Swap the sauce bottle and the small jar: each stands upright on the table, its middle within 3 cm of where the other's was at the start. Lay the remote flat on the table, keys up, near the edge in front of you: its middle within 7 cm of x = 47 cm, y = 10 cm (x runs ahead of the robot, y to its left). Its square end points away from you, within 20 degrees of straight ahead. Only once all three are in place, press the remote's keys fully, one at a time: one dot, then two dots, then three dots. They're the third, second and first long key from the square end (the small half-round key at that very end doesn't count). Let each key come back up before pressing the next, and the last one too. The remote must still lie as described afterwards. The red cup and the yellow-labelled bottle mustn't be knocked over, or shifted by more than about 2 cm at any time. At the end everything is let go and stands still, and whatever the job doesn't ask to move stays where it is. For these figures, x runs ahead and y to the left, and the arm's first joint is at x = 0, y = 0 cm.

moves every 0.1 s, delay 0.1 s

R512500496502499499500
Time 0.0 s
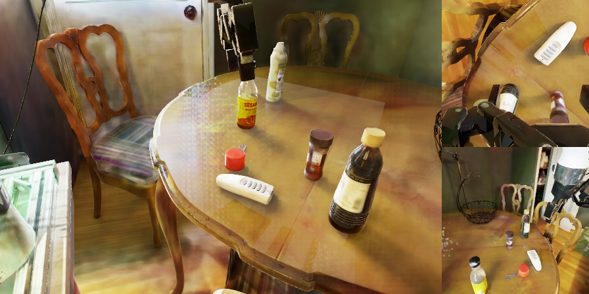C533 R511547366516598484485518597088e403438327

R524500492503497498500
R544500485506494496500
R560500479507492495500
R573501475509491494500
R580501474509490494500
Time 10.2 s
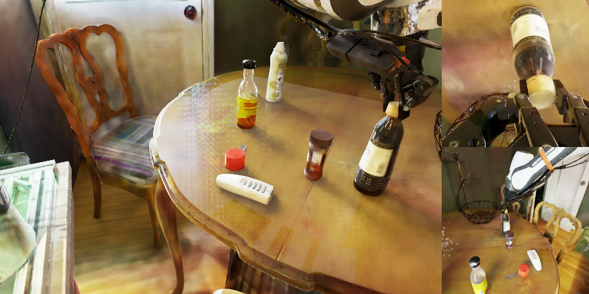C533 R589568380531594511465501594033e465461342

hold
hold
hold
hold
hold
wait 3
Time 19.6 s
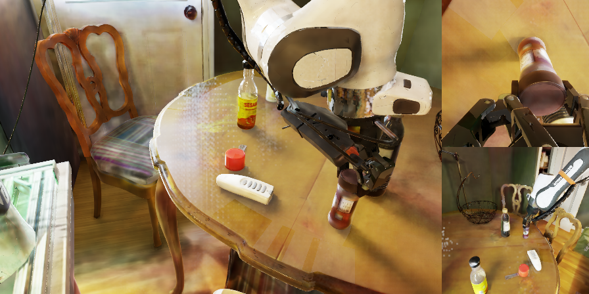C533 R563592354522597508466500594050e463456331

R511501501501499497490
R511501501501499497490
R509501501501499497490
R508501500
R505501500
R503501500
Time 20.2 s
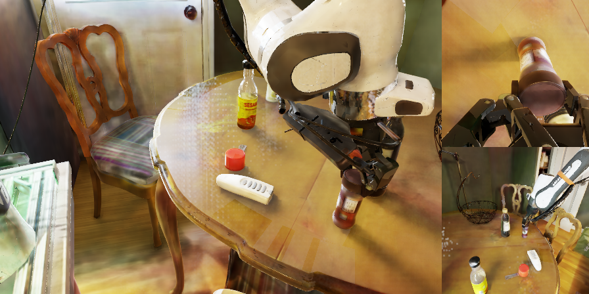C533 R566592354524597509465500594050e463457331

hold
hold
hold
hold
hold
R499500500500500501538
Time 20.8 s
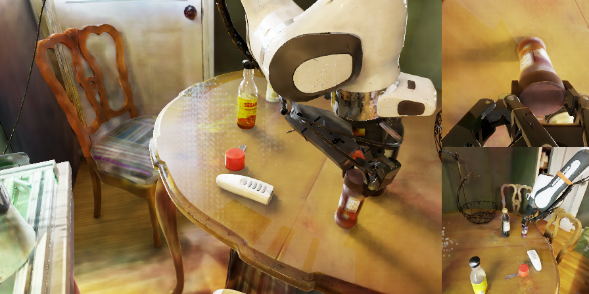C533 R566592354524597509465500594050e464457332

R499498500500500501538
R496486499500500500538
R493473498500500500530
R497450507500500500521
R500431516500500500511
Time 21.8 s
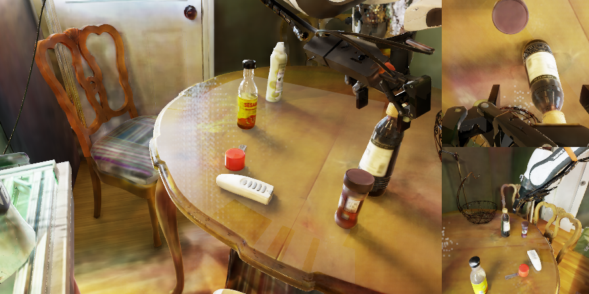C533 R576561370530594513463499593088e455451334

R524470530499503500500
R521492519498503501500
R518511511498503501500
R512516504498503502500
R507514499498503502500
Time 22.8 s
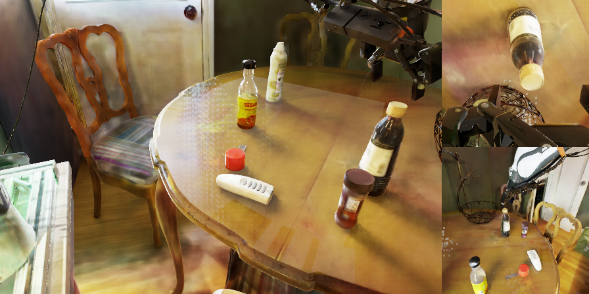C533 R584557379531594513464499593088e459454337

R498500498
R498500498
R498500499
R498500499
hold
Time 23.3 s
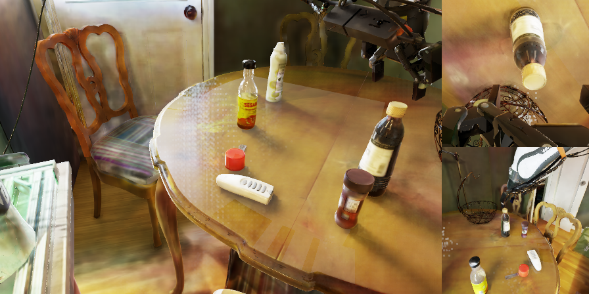C533 R584557379531594512465500594088e459454337

hold
hold
hold
R503508501
R507518502
R510527504
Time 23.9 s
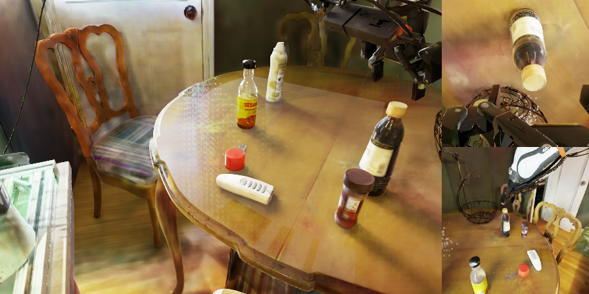C533 R584558379530595511465500594088e460455337

R514533505
R516530506
R517525506
R515516506
R512508505
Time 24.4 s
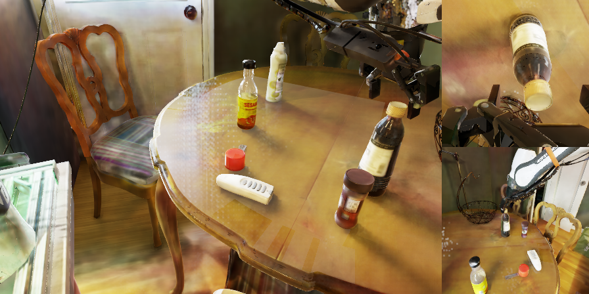C533 R586567379528595511465500594088e464459338

R510503504
R508501504
R507502504
R506503503
R505504503
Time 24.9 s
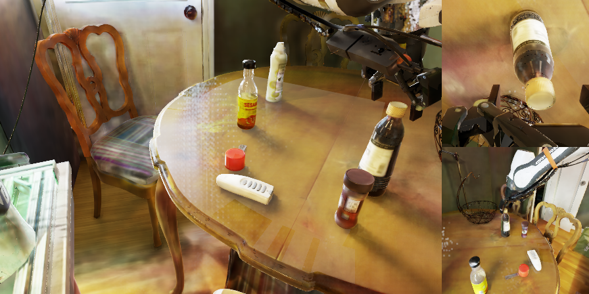C533 R588568380530595511465500594088e466460339

R503503503
R502502502
hold
hold
hold
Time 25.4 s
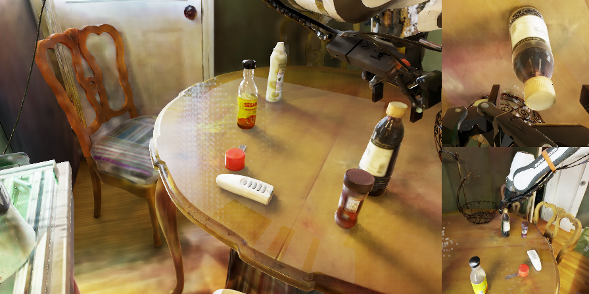C533 R589569380531594512465500594088e466461339

hold
R499500499500500500460
R499500499500500500460
R499500499500500500460
R499501499500500500460
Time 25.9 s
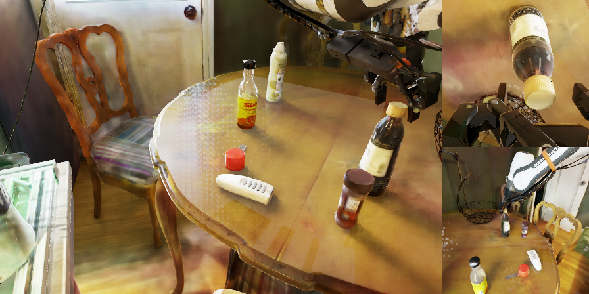C533 R589568380531594512465500594065e466461339

R499500499500500500460
R499500499500500500460
R499500500500500500460
R499501500500500500465
R499501500500500501467
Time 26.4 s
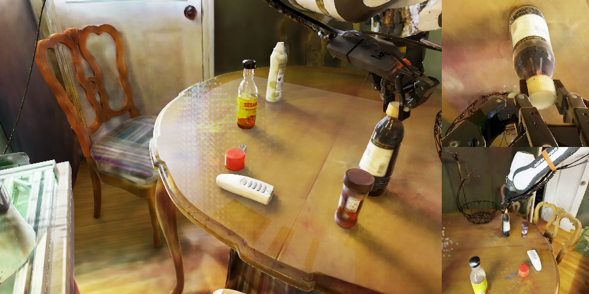C533 R589568380531594512465500594033e466461339

R499500500500500501467
R499491500500500501467
R499482500
R499476500
R498470500
R499470500
R499473500
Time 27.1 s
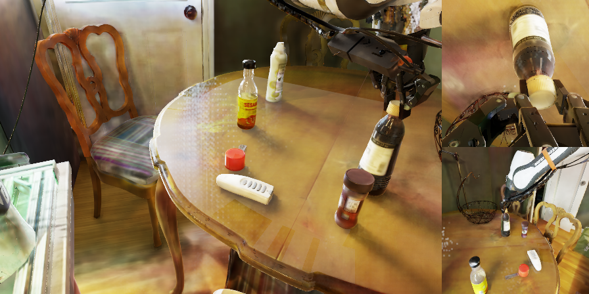C533 R589567380531594512465500594033e466460339

R498477500
R498481500
R498483500
R499485501
R499488501
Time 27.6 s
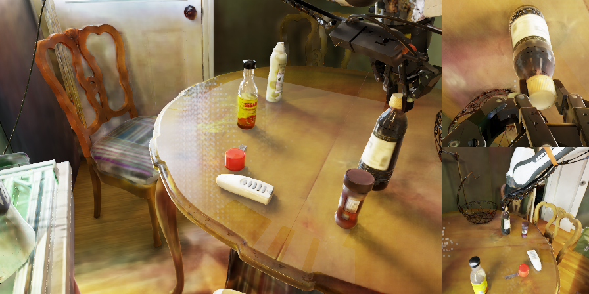C533 R589562380530595511465500594033e465459338

R499494501
hold
R500503501
R500504501
R500503501
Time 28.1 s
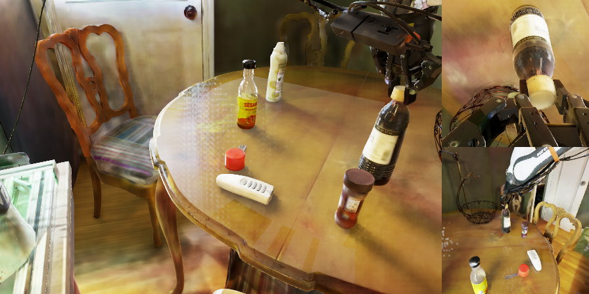C533 R588560380530595511465500594033e463458338

R501503501
R501503500
R501503500
R501503499
R501502500
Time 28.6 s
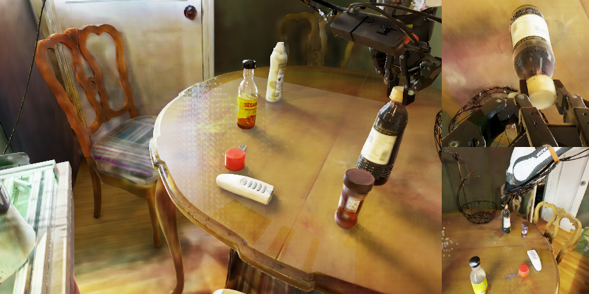C533 R588561380530595512465500594033e464458338

R502500500
hold
R502499500
R493499504
R484499507
R467499513
R452498516
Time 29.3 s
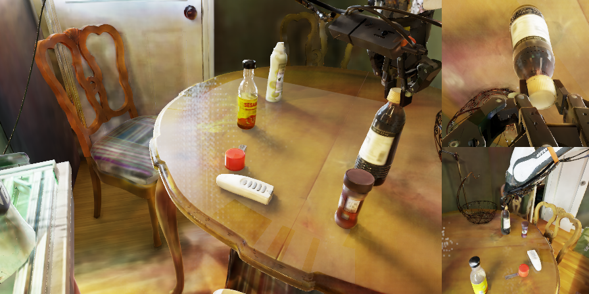C533 R586562382529595512464499593033e462457338

R440496518
R433494517
R437493513498502498490
R442493509498502498490
R455495504498502498490
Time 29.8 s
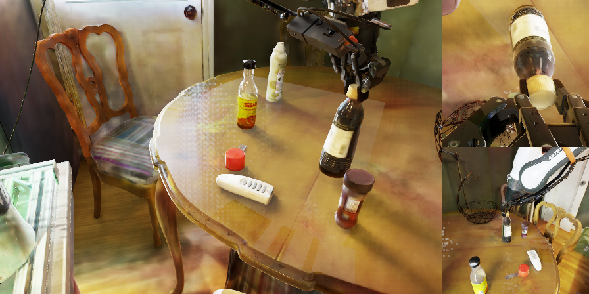C533 R567563391529595513464498593033e454451339

R466498500498501498490
R480504497498501498490
R489509495499501497490
R494510495499501497490
R497510496499501498490
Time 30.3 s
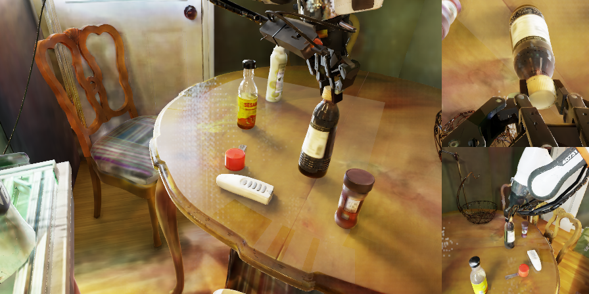C533 R559566392529595513464498593033e449448339

R499509497
R501507498
R503504498499501497490
R503502498499501497490
R502502498
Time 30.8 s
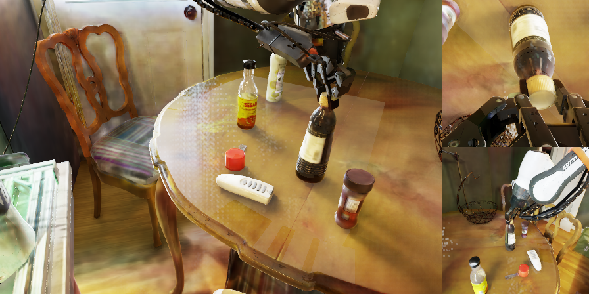C533 R559568391529595513464498593033e450449339

R501502498
R501502498
R501502498
R500502499
hold
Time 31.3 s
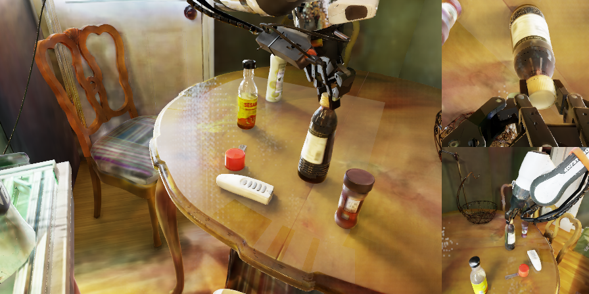C533 R559568391531594512465500594033e450449340

R499501499
R499501499
R499501498
R499501499
R499501499
R499500499500500501540
R499499499500500501540
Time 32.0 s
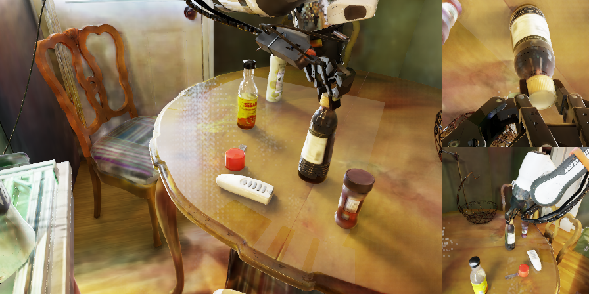C533 R559568391531594512465500594033e449448340

R495488497500501501540
R490477496500501501540
R478476493499505504537
R465479488498510508528
R450501482496519515518
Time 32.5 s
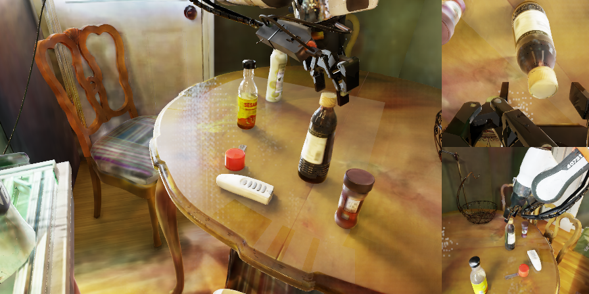C533 R556564389529595509471500596084e446447339

R441521479496526520509
R435541477497532524500
R434553476498535525500
R434557478501537526500
R436559481503537526500
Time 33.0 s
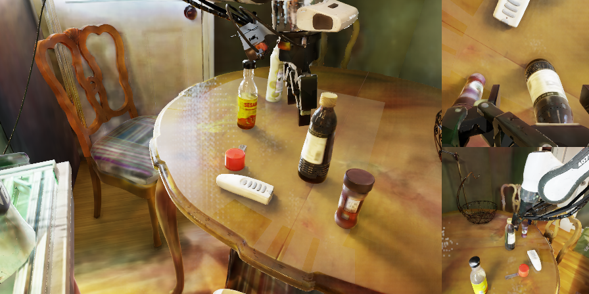C533 R536577380507600500507500600088e444446338

R444556486505532523500
R453553490506527520500
R467545496505519514500
R478538501503512509500
R489524506503506505500
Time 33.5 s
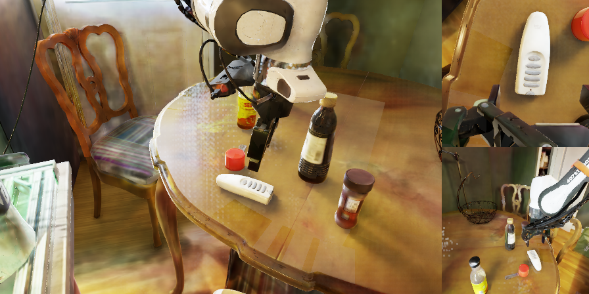C533 R520596373486599504538501593088e450449339

R494513509503504503500
R497505510503503502500
R498500510503502501500
R498500510503502501500
R498500509503502501500
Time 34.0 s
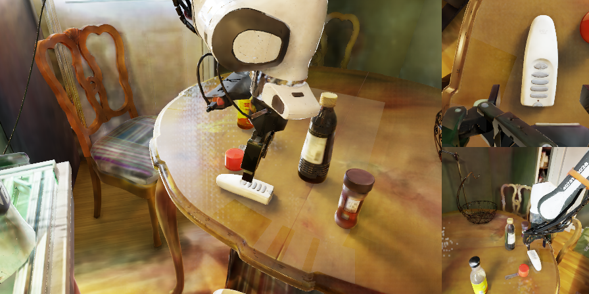C533 R519599374485599505540501592088e453450340

R498500507
R499500504
hold
hold
hold
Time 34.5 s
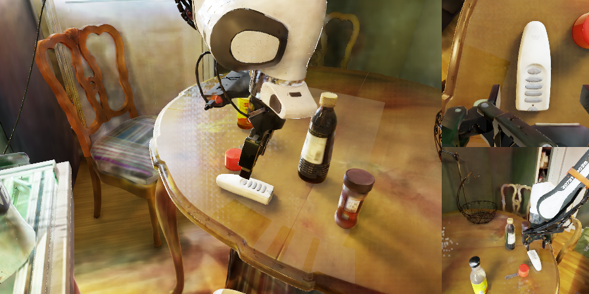C533 R519599375484598507542500591088e453450340

hold
hold
R498512501
R496524502
R494535503
R492542504
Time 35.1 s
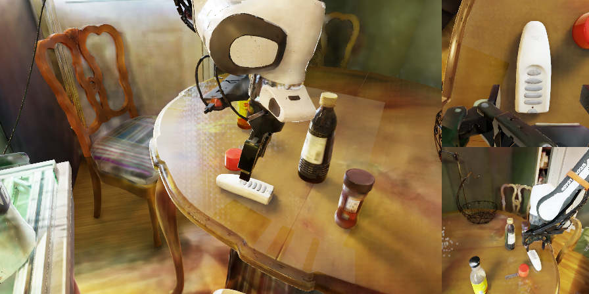C533 R518603376484598508542500591088e455452341

R493537503
R495530503500500500500
R498517502
R500508502
R502502502
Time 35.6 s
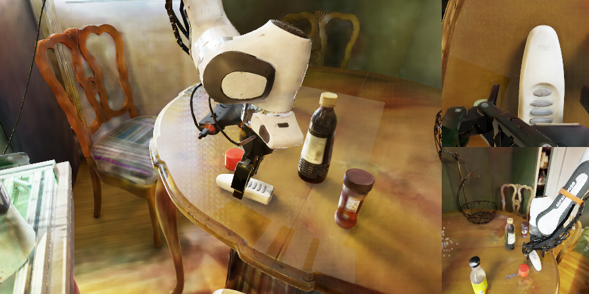C533 R516614377484598508542500591088e461457343

R502499502
R502499501
hold
hold
hold
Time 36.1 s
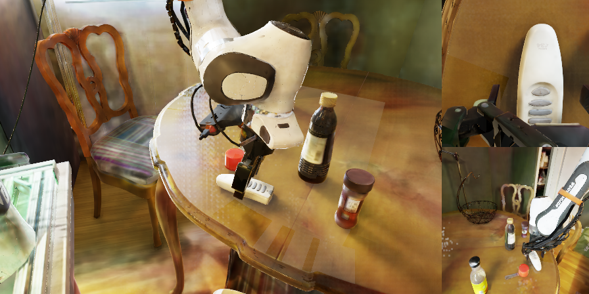C533 R516614377484598508542499591088e461457343

hold
R499501500499500501460
R499501500499500501460
R499501500499500501460
R499501499499500501460
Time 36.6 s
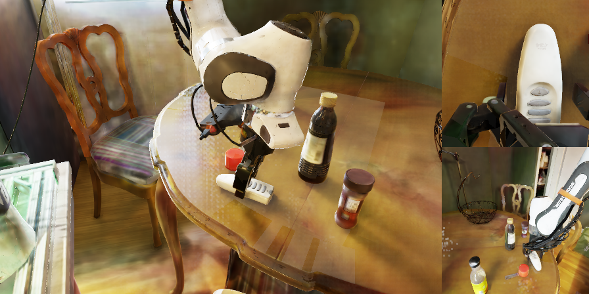C533 R516614377484598508542499591065e461457343

R500501499499500501460
R500500499499500501460
R499500499500500501460
R499501499500500500460
R499490499500499500460
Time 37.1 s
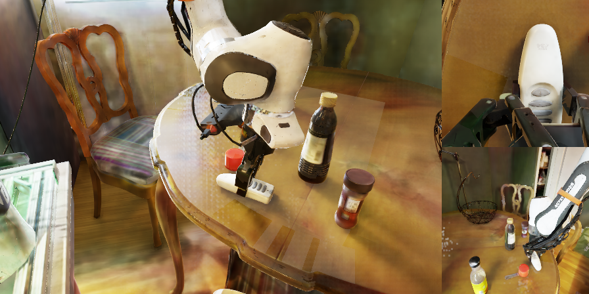C533 R516614377484598507542500591048e461457344

R499480499500498500490
R497476500500489500490
R495472500500481500490
R493476501500470499490
R490481502500463499490
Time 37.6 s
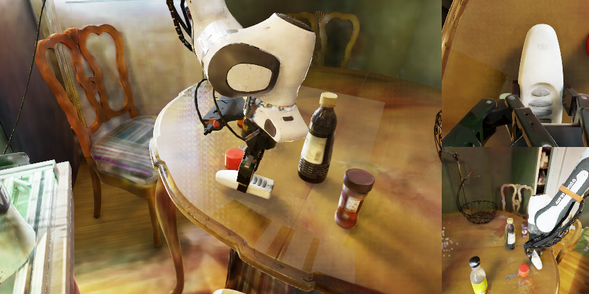C533 R516610378482598505528500596048e460456343

R489488502500463499490
R490492502500465499490
R492497500500472499490
R494501499500479499490
R495507499500487499490
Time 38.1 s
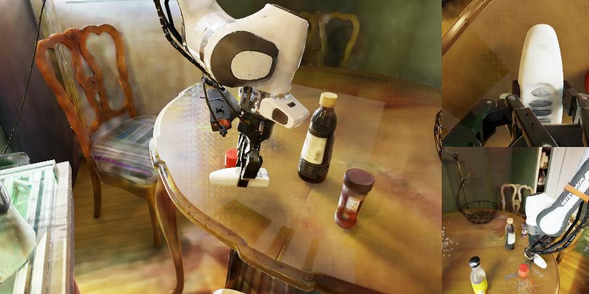C533 R513609379481598498490500599048e459455344

R496512499500492499490
R497513499500495499490
R500512501501496498490
R503509502501497497490
R505507502501497497490
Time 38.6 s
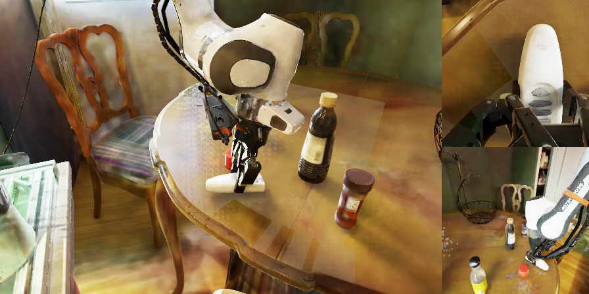C533 R511613378480598496485500599048e460457344

R505504502501497497490
R505502502501497497490
R505501502501498497490
R505501502501498497490
R505501502501498497490
R503501502501498497490
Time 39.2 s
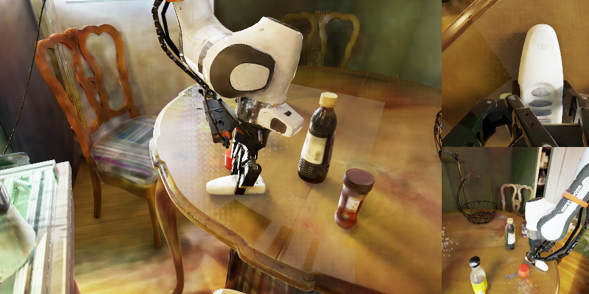C533 R512614378481598496484500599048e461457345

R502500501
hold
hold
R498500499
R498500499
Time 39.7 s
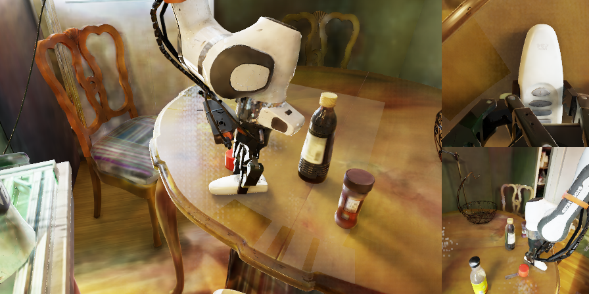C533 R513614379483598497482500598048e461458345

R498500499
R498500499
R498500499
R498500499
R498500499
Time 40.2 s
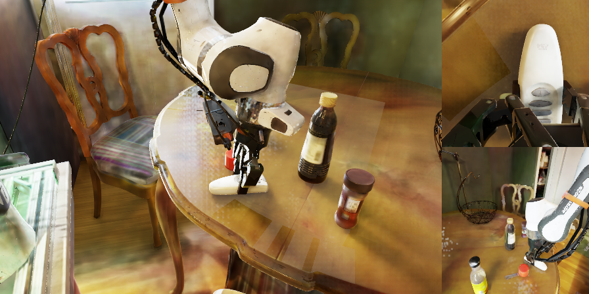C533 R513614379483599497483500598048e461458344

R498498499500500501524
R498497499500500501524
R498487499500500501524
R499476499500500501517
R505463501500500495508
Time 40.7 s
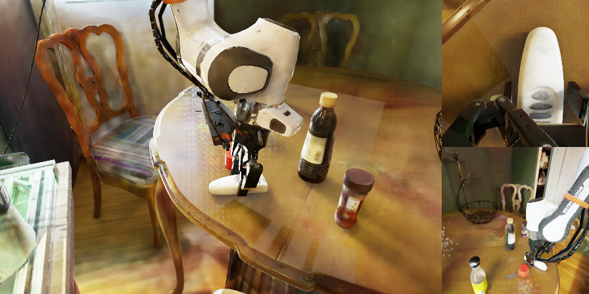C533 R512614379483599497483500598072e460456344

R508453501501500491500
R513455501502500483500
R516460502503500477500
R513473501503501478500
R510485501502501481500
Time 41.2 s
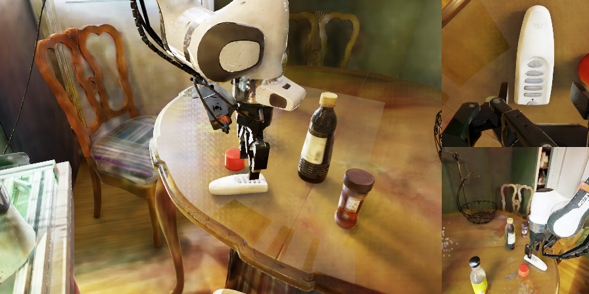C533 R519602380504600501481499598072e453451342

R506497501501502487500
R505507501501502492500
R504506501500502496500
R506504501
R507502501
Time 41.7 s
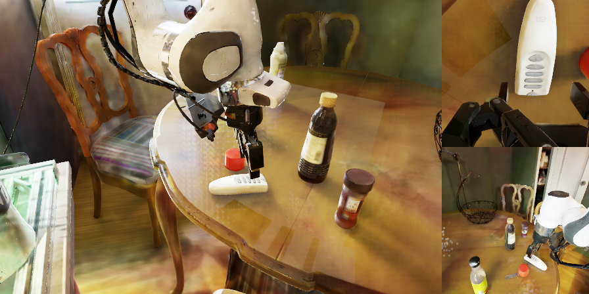C533 R519603380514599504480499598072e450450343

R508500501
R507499502
R507499502
R507499502
R506499502
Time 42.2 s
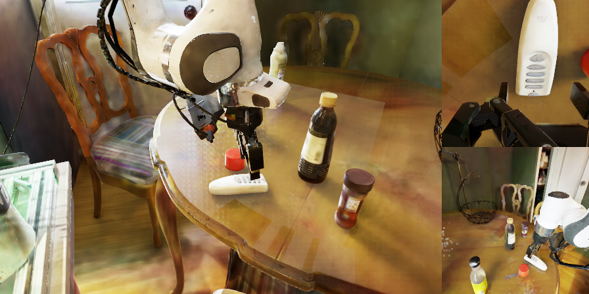C533 R519603380515599503481500598072e451450344

R504500501
R502501500
hold
hold
hold
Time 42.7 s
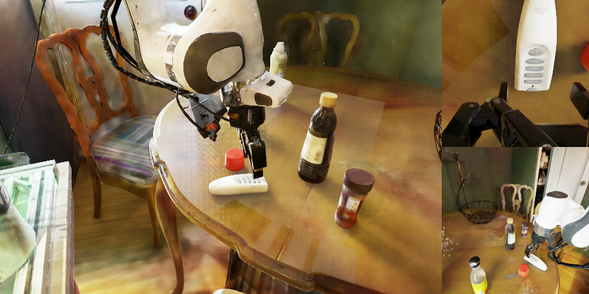C533 R521603380516599503482500598072e451450344

hold
hold
hold
R499499499500500501460
R500500500500500500460
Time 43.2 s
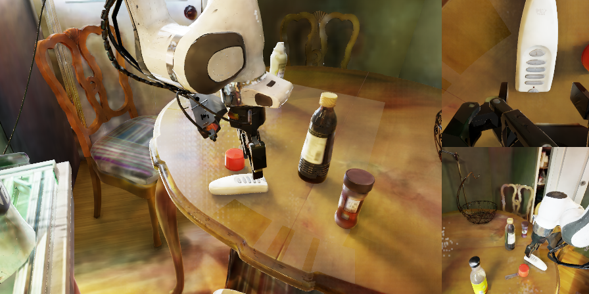C533 R521603380515599502482501598069e451451344

R500500500500500500460
R500500500501500500460
R500504500501500500460
R500508500501500500462
R499513500501500500471
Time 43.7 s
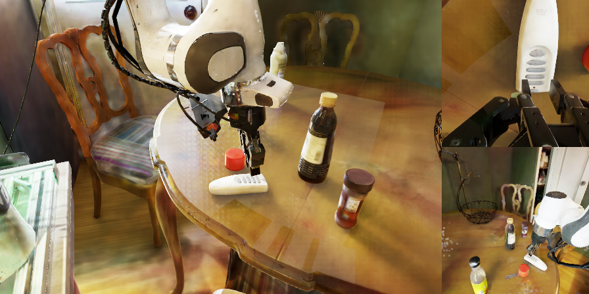C533 R520603380515599502482501598019e452451345

R500518500501500500481
R501515501501500499491
R503511502
R504506502
R504503503
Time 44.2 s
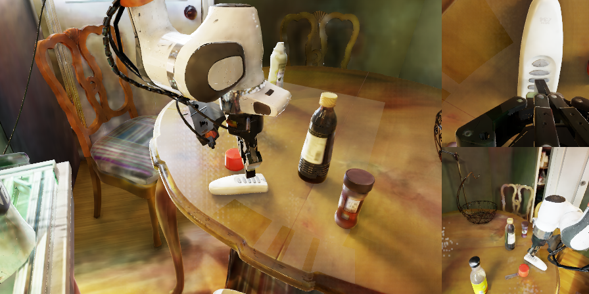C533 R519607379514599501482501598000e454452346

R504502503
R503502502
R501502501
hold
hold
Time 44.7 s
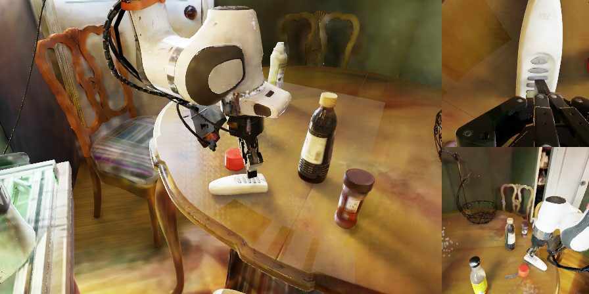C533 R520608380515599503482500598000e454453347

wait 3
R501502500
R501505500
R501506500
R501507500
R501506500
R501505500
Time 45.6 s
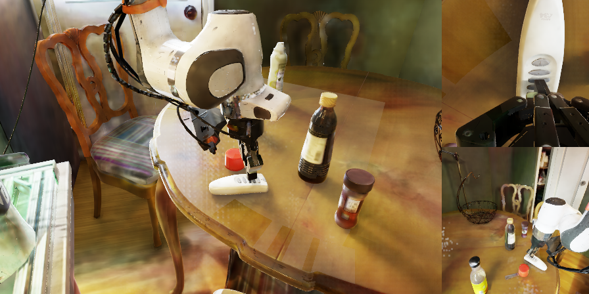C533 R521609380515599503482500598000e455454347

R500504500
R500503500
R500503500
R500503500
R500503500
R500503500
R500503500
R500503500
R500503500
R500503500
R500503500
R500503500
R500503500
R500496500
R500488500
R500482500
R499476500
R502476500
R504477499
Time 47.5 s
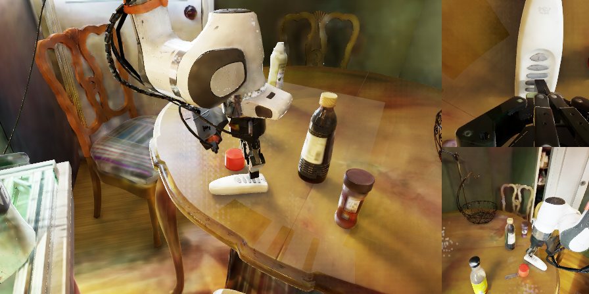C533 R522608381517599503482500598000e455454347

R504485497
R502494496
R499496496
R498496496
R498495497
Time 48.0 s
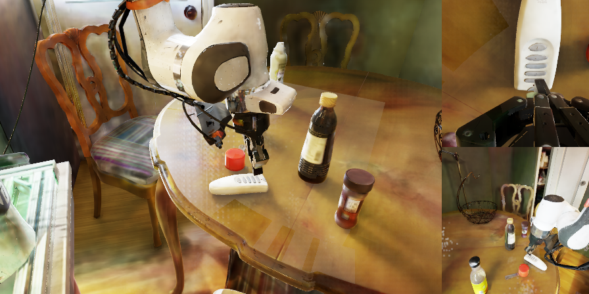C533 R523607381517599503482500598000e455453346

R499494497
R499494497
R499493497
R498494497
R498494498
R498494498
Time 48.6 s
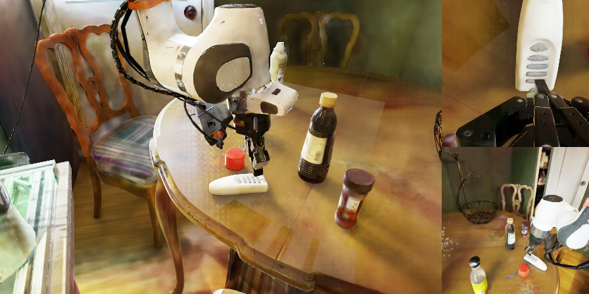C533 R524607381516599503483500598000e455453346

R498494499
R498496499
R497498499
R497500499
R497501499
